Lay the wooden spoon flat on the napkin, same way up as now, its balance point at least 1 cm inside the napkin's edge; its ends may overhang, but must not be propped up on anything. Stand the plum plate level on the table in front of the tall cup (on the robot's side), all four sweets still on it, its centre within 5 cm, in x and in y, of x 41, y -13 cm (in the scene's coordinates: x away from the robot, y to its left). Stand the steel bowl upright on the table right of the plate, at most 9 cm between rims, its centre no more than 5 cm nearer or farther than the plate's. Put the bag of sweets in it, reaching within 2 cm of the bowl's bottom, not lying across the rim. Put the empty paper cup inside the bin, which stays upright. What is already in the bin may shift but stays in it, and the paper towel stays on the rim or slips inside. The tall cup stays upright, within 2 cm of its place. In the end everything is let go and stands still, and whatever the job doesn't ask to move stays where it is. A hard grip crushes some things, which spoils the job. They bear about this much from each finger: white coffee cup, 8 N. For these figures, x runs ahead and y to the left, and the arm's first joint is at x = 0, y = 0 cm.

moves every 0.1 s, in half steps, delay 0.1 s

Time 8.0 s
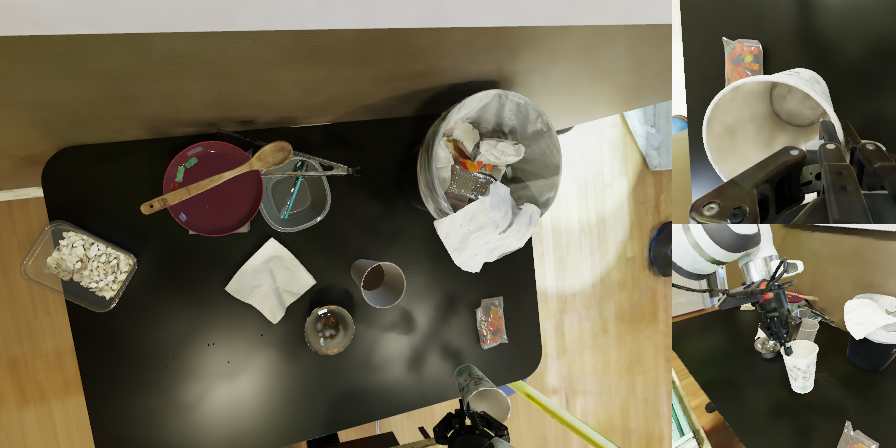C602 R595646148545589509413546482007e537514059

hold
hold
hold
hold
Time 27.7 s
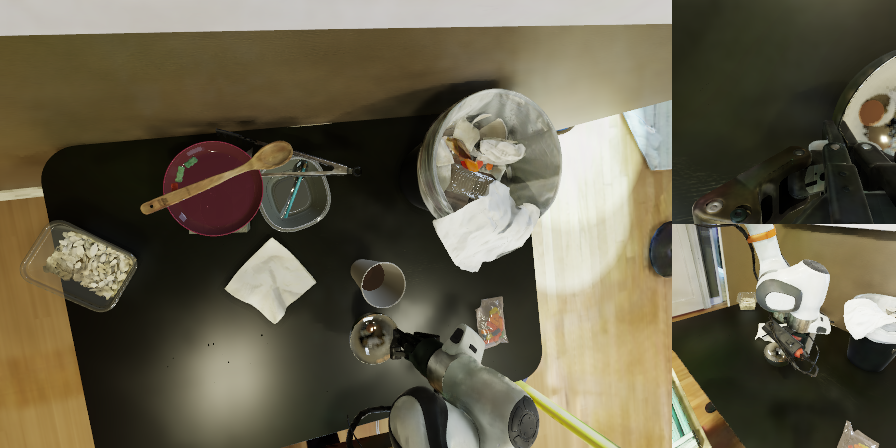C602 R575683172486599500401486497003e554530105

R640512494
R644518492494496500498
R646520494494496500498
R647522492494496500498
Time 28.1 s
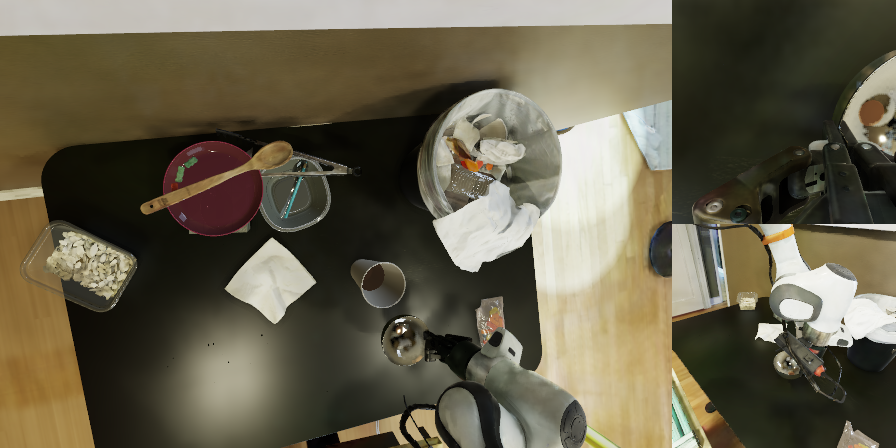C602 R594682170486599501401486497003e560531104

R649522491494496500498
R635528493494496500498
R619534494494496500498
R584548498494496500498
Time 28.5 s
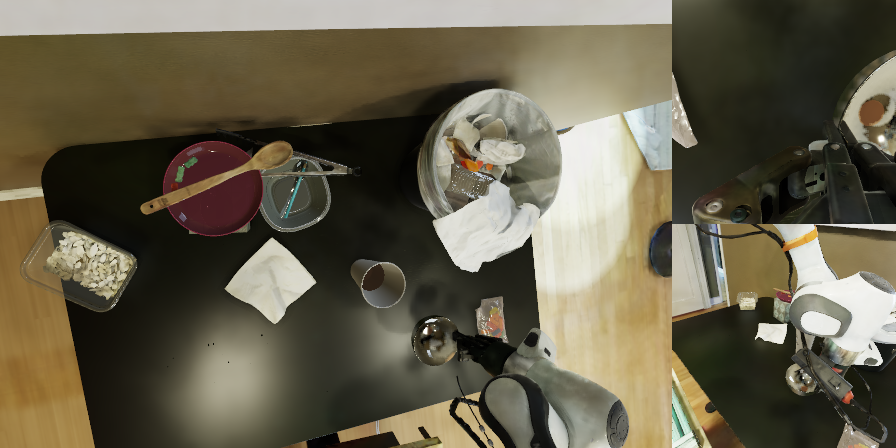C602 R613682168486599501401486497003e567535105

R555562500494496500498
R534562501494496500498
R524556502494496500498
R523548503496496498498
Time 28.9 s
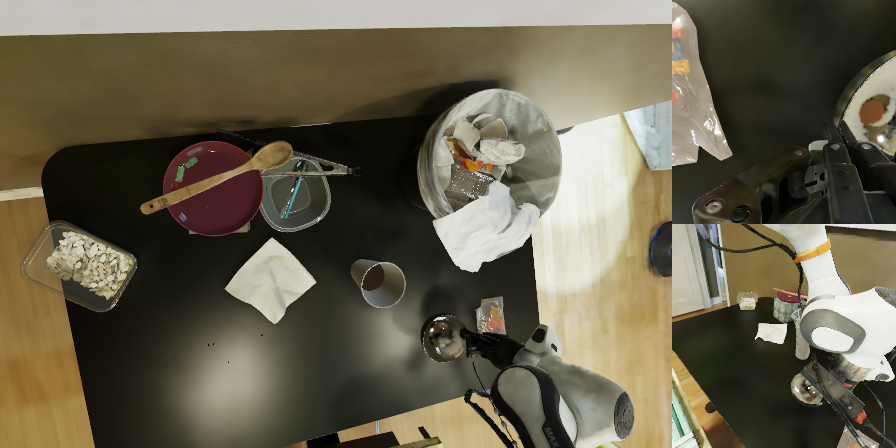C602 R619686168485599500401485497003e572539107

R523542503
R523534503
R523530503
R521526505
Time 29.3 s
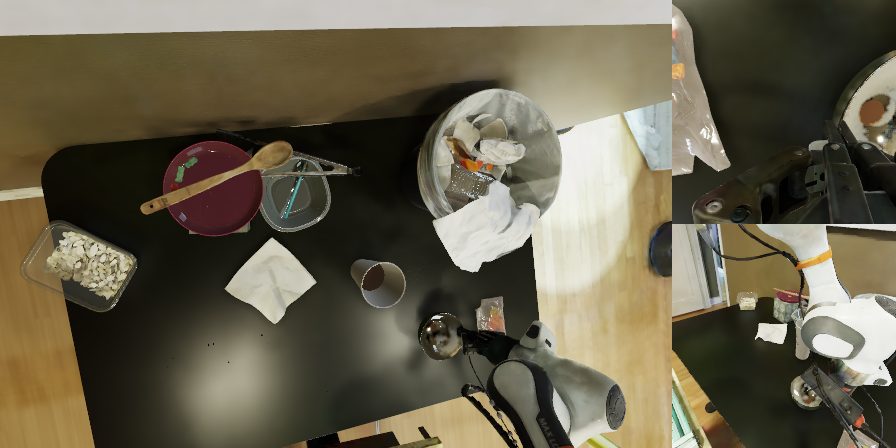C602 R619689167484599499401484497003e573541108

R521524505
R523522503
R523522503
R520522503
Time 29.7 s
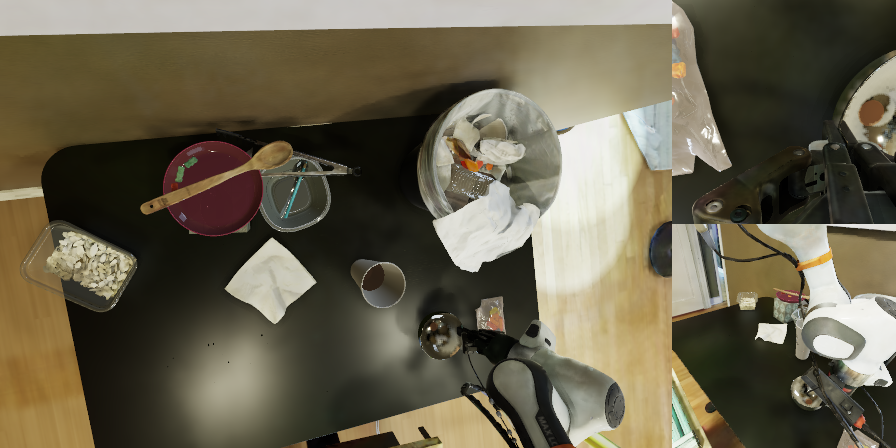C602 R620690168485599499401485496003e573542109

R516516502
R507510502
hold
R497496503
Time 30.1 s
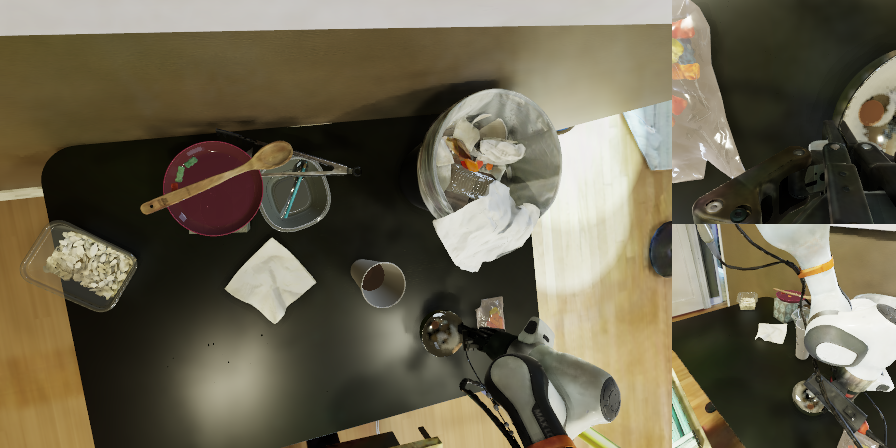C602 R623693168486599498401486495003e575544110

R496494501
R497494500
R497494497
R497494497
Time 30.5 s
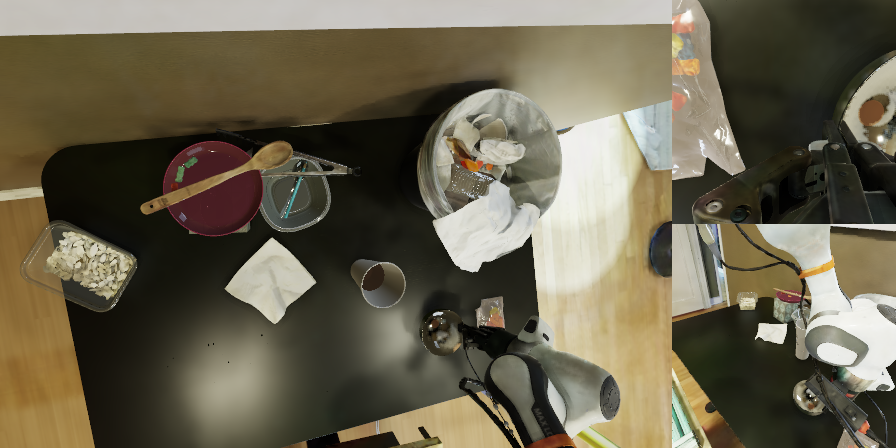C602 R622693168486599498401486495003e575544110

R497494497
R497494497
R497494497
R497496497
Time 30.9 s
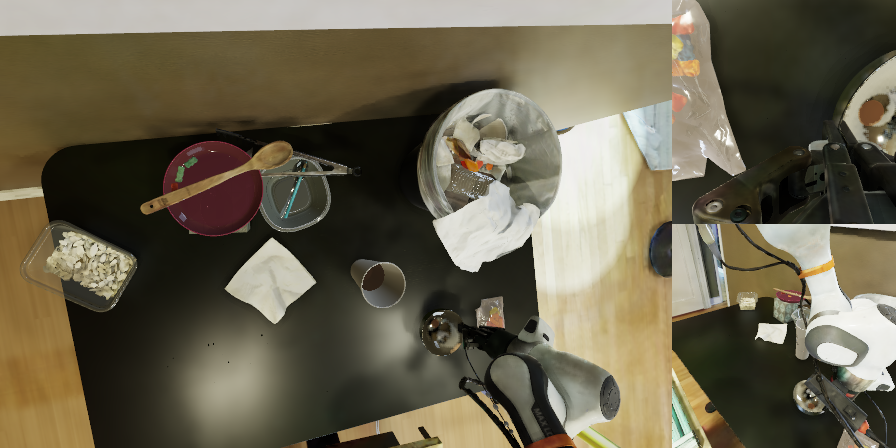C602 R622693169486599498401486496003e575544110

R497496497
R496498496
R496498496
R496500496
R496500496
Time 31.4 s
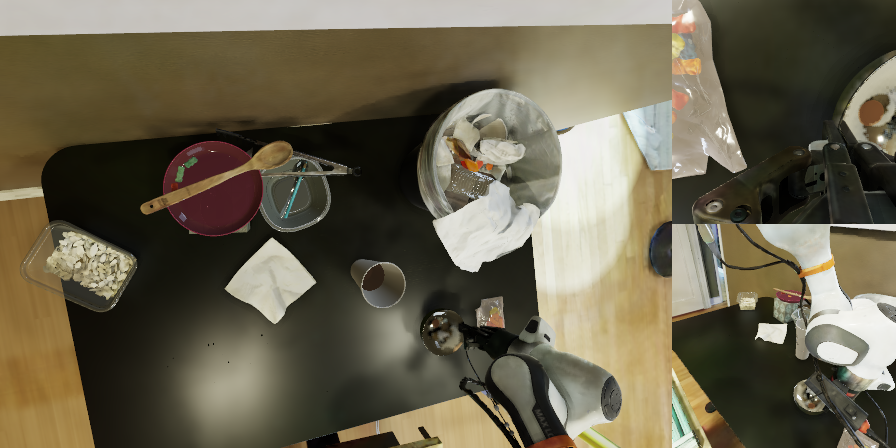C602 R623692169486599498401486496003e575544110

R497500497
hold
hold
hold
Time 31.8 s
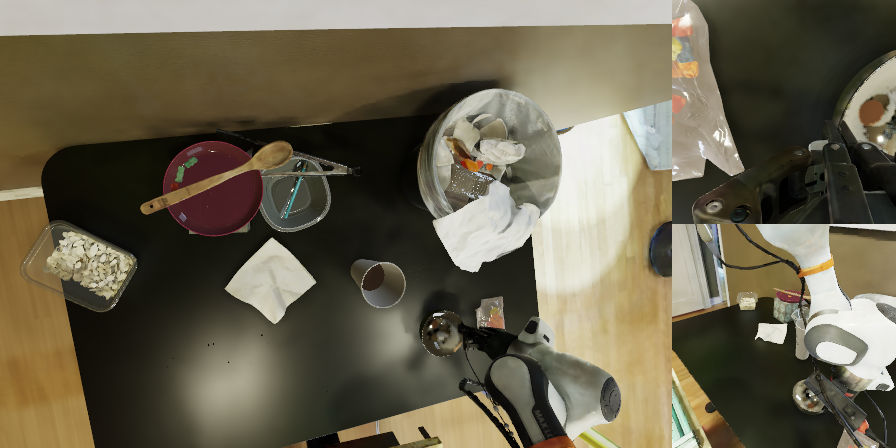C602 R622693168486599498401486496003e575544110

R500500500500500500526
R500500500500500500526
R500500500500500500523
R499500499500500500514
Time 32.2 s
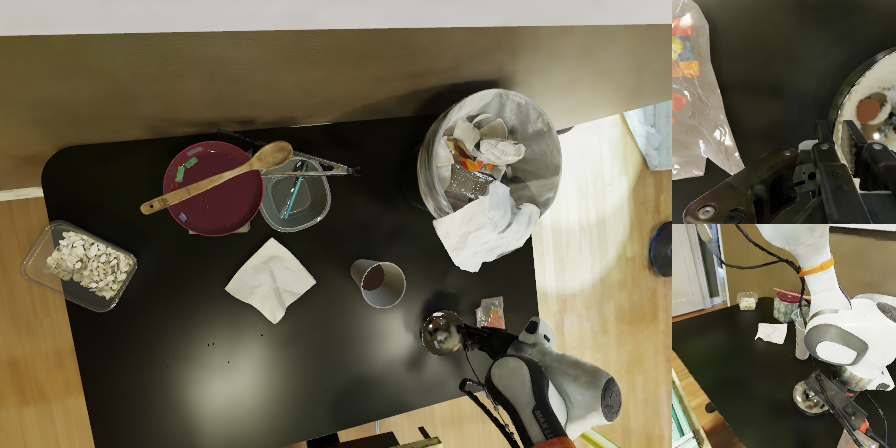C602 R622692168486599498401486496018e575544110

R499502499500500500506
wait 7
R504480502
R507460502
R524436494500498497540
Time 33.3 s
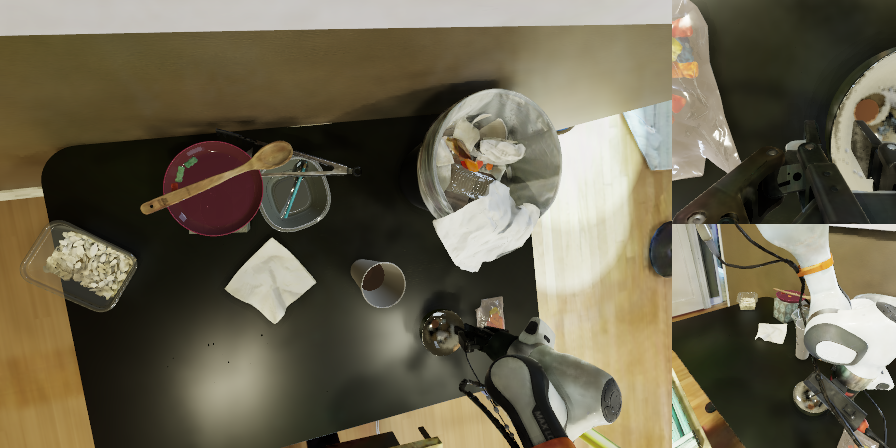C602 R622692168486599499401486496028e575543109

R536422483499498496540
R570424458499496493540
R599434436497494489540
R624448421499492484540
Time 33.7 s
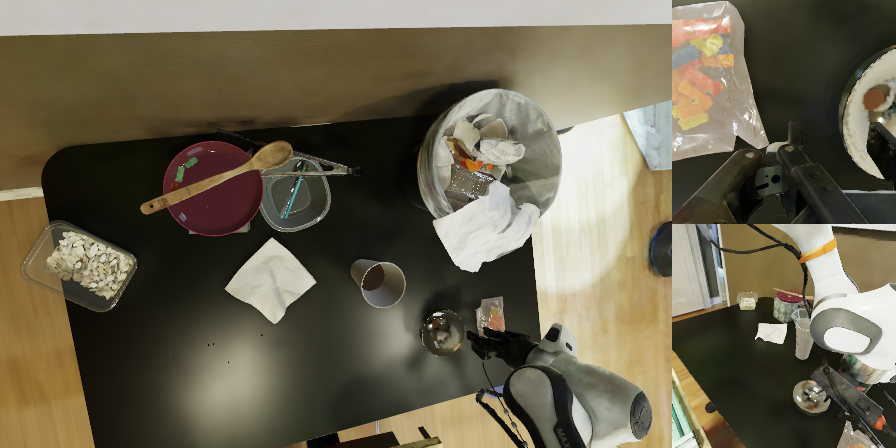C602 R627683168489599500401489495048e573539106

R635460413499488484531
R612504429500488486523
R592546451500490489514
R556572480500492492506
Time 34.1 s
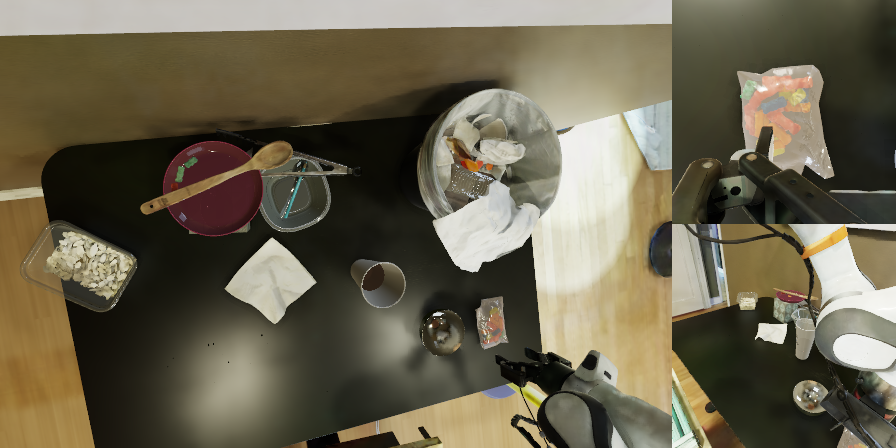C602 R647676155498600499400498493086e576537101

R531588498500492494500
R522584509500492497500
R521572513500494497500
R521560516
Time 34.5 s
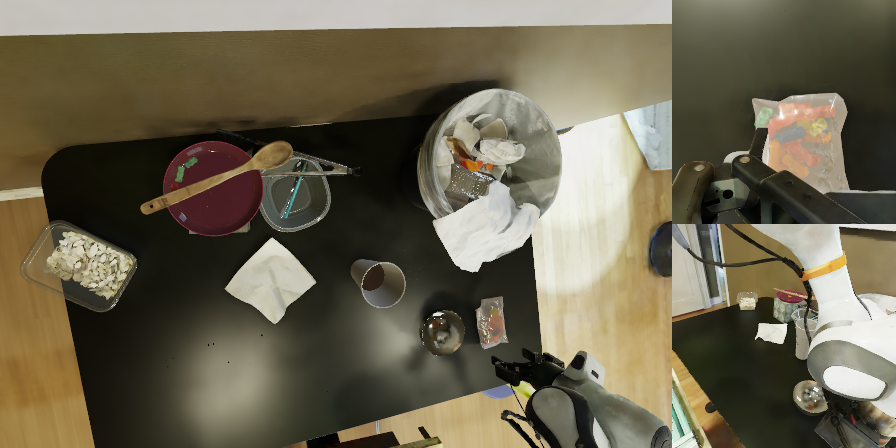C602 R650686151500600498400500491088e580541102

R521554516
R519540515
R519528515
R519520515
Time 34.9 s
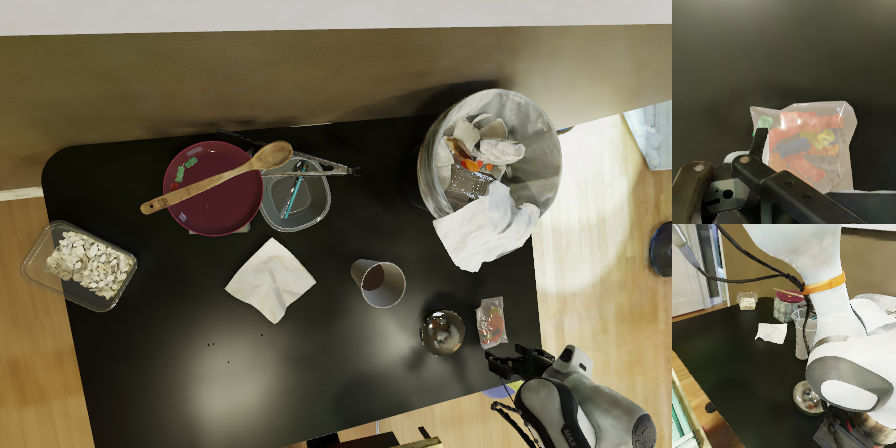C602 R650691151501600498400500491088e582545104

R517514515
R515512513
R515514513
R512514510
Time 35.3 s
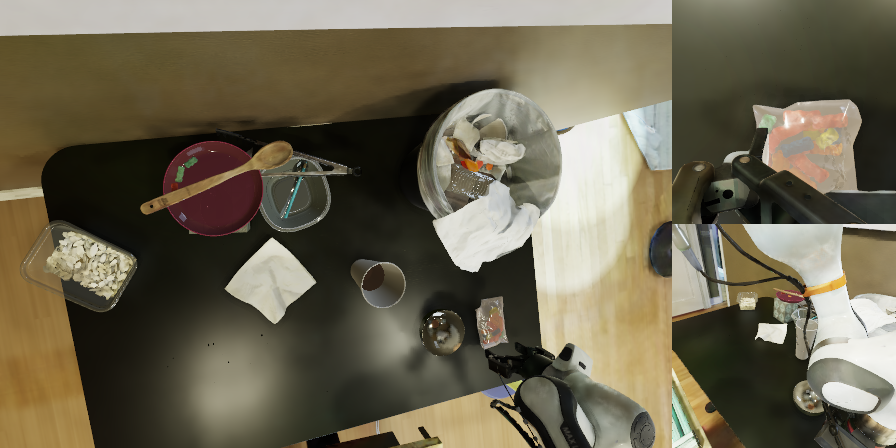C602 R651692152501600498400501490088e582546105

R510512507
R506508503
R504502502
hold
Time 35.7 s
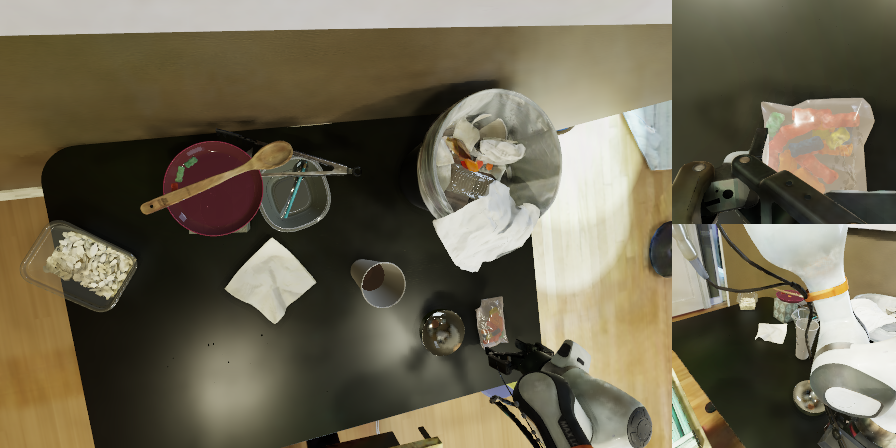C602 R653694153502600499401501489088e583548106

R499496501
R496496501
R494496500
R496496498
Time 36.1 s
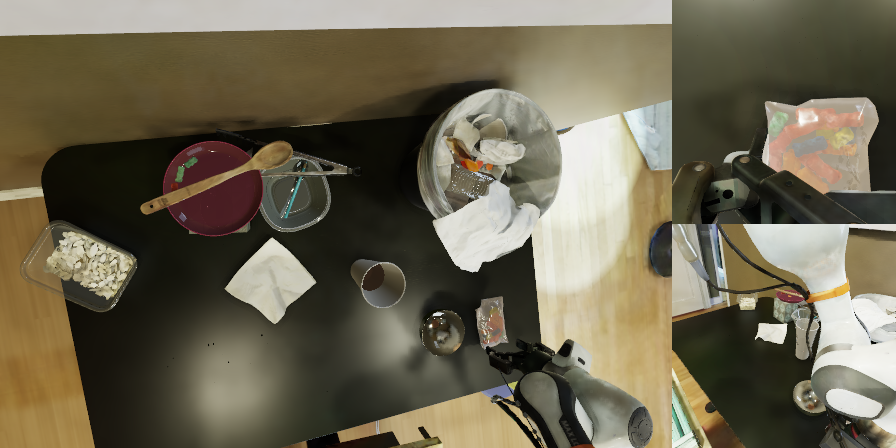C602 R653694153502600499401501489088e584548106

R496496498
R497496497
R497496497
R497496497
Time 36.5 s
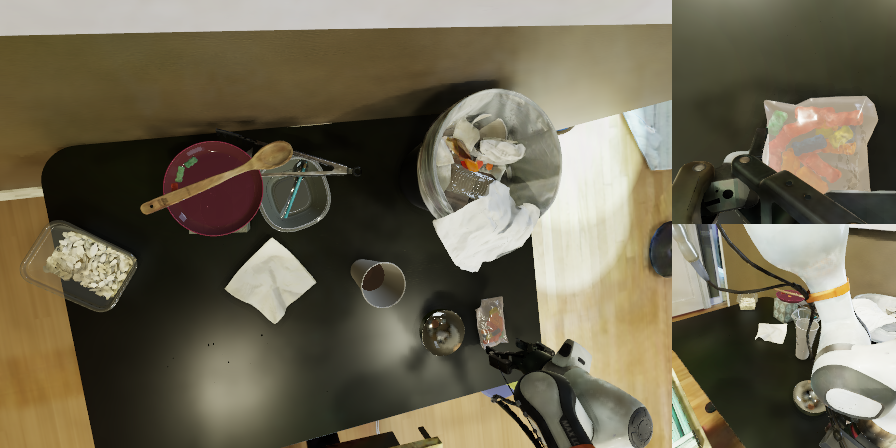C602 R653694154501600499401501489088e584548106

R497496497
R497496497
R497496497
R497498497
R496498496
R496498496
R496498496
R497498497
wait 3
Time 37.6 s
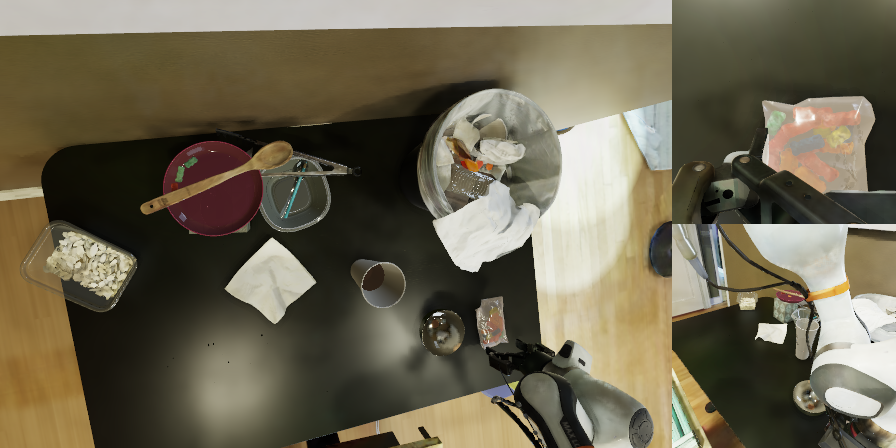C602 R653694153501600499401501489088e583548106

hold
R503518500500496500500
R507536499
R507536499500496500500
R510546502500496500500
R514550506501494499500
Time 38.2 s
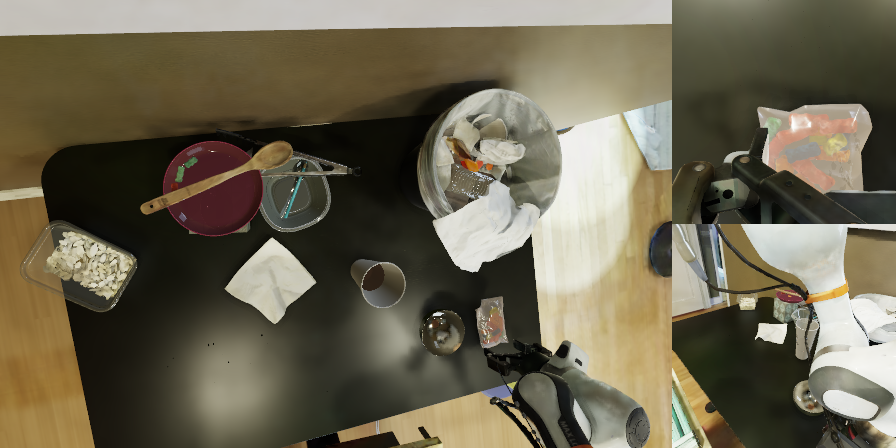C602 R652695152500600498401500488088e584548106

R517548512
R519546515
R521544516
R521540516
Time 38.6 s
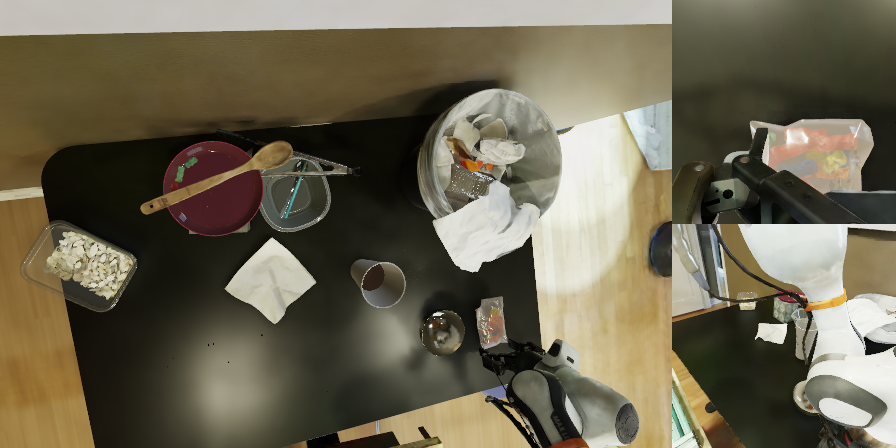C602 R651700151500600498401499485088e585551106

R519536517
R519534517
R519532517
R519532517
